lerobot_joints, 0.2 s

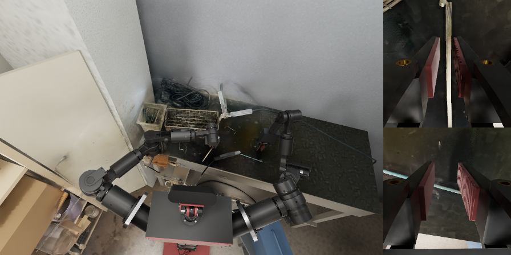R joints -69 62 126 -110 45 143 16, 438 -429 92, -2 3 -100, -2 -100 -2, 25. L joints -3 106 -21 -43 -70 81 -51, 454 -118 45, 19 -11 -98, -52 -86 0, 14. Camera -187 6 1314, 52 2 -85, 7 -100 2
{"right_j1.pos": -69.0, "right_j2.pos": 61.5, "right_j3.pos": 126.3, "right_j4.pos": -109.7, "right_j5.pos": 44.6, "right_j6.pos": 143.3, "right_j7.pos": 16.0, "right_grip.pos": 29, "left_j1.pos": -3.0, "left_j2.pos": 105.5, "left_j3.pos": -20.7, "left_j4.pos": -43.3, "left_j5.pos": -70.1, "left_j6.pos": 81.3, "left_j7.pos": -51.0, "left_grip.pos": 17}

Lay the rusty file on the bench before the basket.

{"right_j1.pos": -69.0, "right_j2.pos": 61.5, "right_j3.pos": 126.3, "right_j4.pos": -109.7, "right_j5.pos": 44.6, "right_j6.pos": 143.3, "right_j7.pos": 16.0, "right_grip.pos": 29, "left_j1.pos": -1.5, "left_j2.pos": 100.5, "left_j3.pos": -27.3, "left_j4.pos": -51.0, "left_j5.pos": -68.7, "left_j6.pos": 88.4, "left_j7.pos": -52.4, "left_grip.pos": 18}
